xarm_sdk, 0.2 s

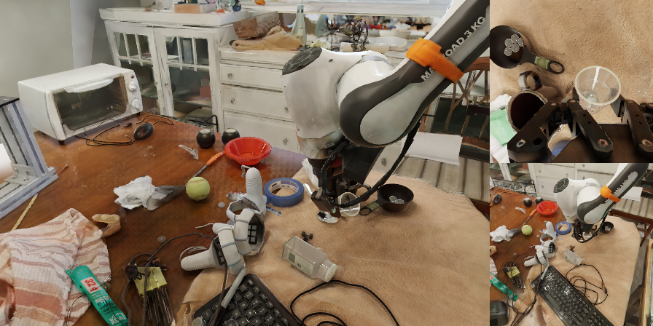R 482 -45 89, -24 -27 -93, 12 95 -30, 46. Camera 371 526 523, 46 -73 -51, -85 -52 -2
arm.set_servo_cartesian([482.5, -45.4, 88.9, -162.0, -11.4, 169.1])
arm.set_gripper_position(443)

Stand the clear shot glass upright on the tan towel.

arm.set_servo_cartesian([459.1, -40.7, 91.1, -165.6, -30.3, 181.9])
arm.set_gripper_position(48)
